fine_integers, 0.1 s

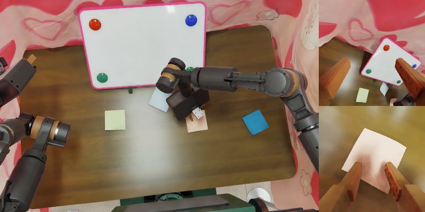R 343 -122 30, -44 -24 -87, -49 87 1, 26. L 480 346 372, 73 -19 -65, 21 -84 49, 53. Camera 199 24 1132, 17 -2 -98, -11 -99 0
34255,-12234,3023,6625,-25462,1684,2640,48030,34596,37176,24867,5632,10387,5274

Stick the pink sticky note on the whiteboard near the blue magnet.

34253,-12237,2730,6605,-25493,1708,2602,48031,34591,37175,24870,5630,10384,5198
